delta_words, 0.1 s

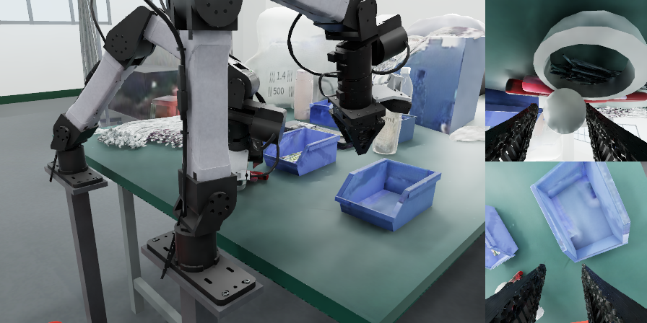R 218 210 709, 19 94 28, 24 23 -94, 47. L -4 315 885, 5 77 63, -100 2 6, 64. Camera 357, 0 33 94, 100 0 0

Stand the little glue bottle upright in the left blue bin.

R right 0 open 1 L left 1 down 1 tipaway 0 close 5
